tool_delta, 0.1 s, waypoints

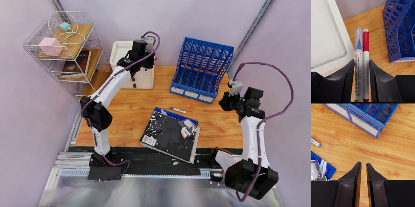R 366 664 402, -20 58 79, 97 0 24, 9. L -32 562 625, 38 44 81, 91 -3 -41, 21. Camera 860, -1 86 51, 100 1 0

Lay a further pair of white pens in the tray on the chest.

R500500500501499500499 L515439519532501489479
